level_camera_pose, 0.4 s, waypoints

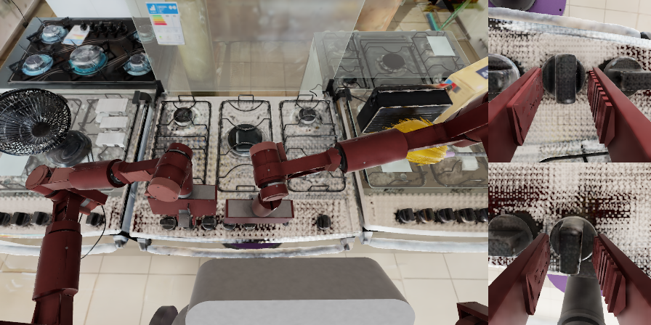R 16 711 175, -13 99 8, 99 12 3, 30. L -169 707 174, -14 97 -20, -99 -14 -2, 32. Camera 756, 0 89 46, 100 0 0
R504678294487599508599512503030 L458677293486597480401486498032

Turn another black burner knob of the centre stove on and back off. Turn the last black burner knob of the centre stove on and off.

R503680294488599507586507550014 L458679293487597480416479450015
